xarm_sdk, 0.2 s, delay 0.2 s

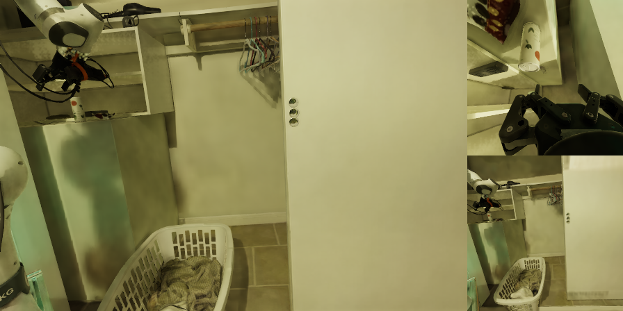R 530 -253 938, 70 36 -61, -45 89 0, 87. Camera -591 -78 833, 70 -68 -22, -71 -70 -9
arm.set_servo_cartesian([529.9, -253.1, 938.1, 179.9, 52.1, -153.1])
arm.set_gripper_position(845)

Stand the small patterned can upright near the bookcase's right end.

arm.set_servo_cartesian([503.3, -299.9, 938.4, 179.5, 52.2, -164.6])
